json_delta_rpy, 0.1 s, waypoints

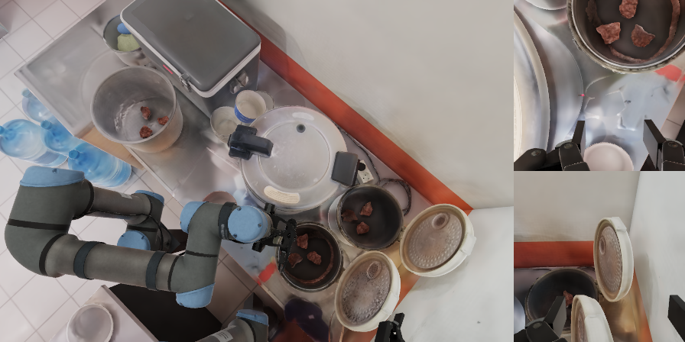R 466 -377 569, 85 -2 -53, -1 -100 2, 87. L 395 9 368, 12 -15 -98, -88 -47 -4, 53. Camera 365 30 1225, 15 15 -98, 71 -70 0

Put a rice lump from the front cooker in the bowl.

{"right": {"position": {"x": 0.3, "y": 0.3, "z": -0.1}}, "left": {"position": {"x": 21.5, "y": -49.4, "z": -40.0}, "rotation": {"roll": 0.0, "pitch": 0.4, "yaw": -4.4}}}
